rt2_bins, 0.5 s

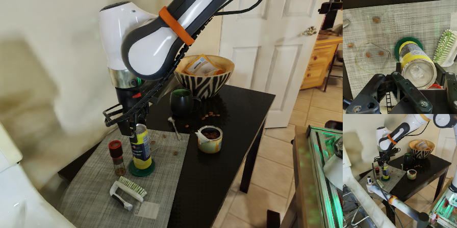R 592 177 145, -2 -1 -100, -9 100 -1, 58. Camera 281 588 537, 37 -75 -54, -91 -41 -4

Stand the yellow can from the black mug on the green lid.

0 128 128 128 128 128 128 152
